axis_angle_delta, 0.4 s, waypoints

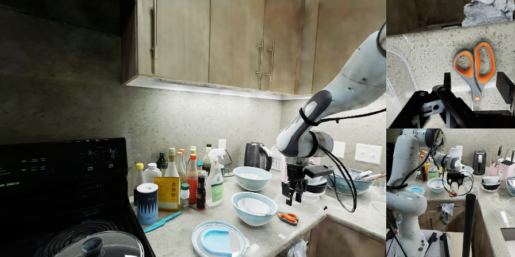R 542 -237 82, -2 1 -100, 2 100 1, 61. Camera 135 470 459, 88 -46 -10, -46 -89 2

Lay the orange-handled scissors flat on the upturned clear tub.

position: 0.6 -0.4 -4.5; rotation: -0.64 -0.74 0.21 1.7; gripper: 6.0
